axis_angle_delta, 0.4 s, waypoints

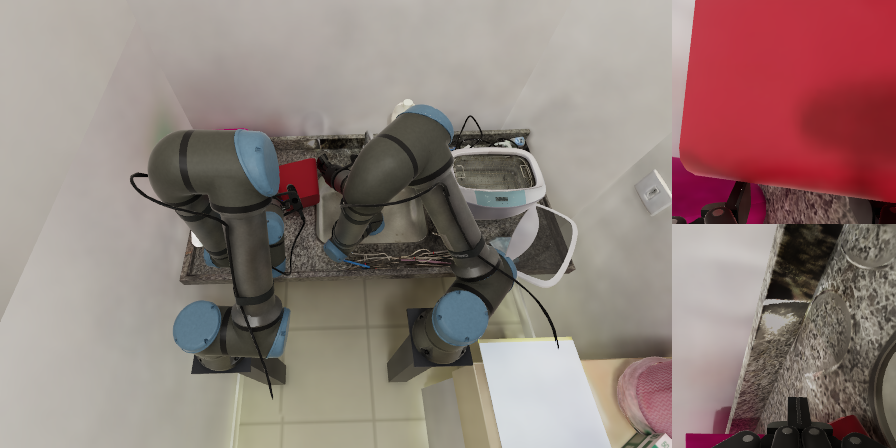R 584 33 68, 76 48 -44, -34 -29 -90, 1. L 480 185 69, 81 10 -58, -53 -28 -80, 68. Camera -193 -25 1017, 49 0 -87, -3 -100 -2

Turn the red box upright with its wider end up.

right position: -0.2 -0.8 0.4; rotation: -0.06 0.95 0.29 1.1; gripper: 4.1
left position: -0.2 0.7 0.1; rotation: -0.54 0.70 -0.47 0.9; gripper: 6.8
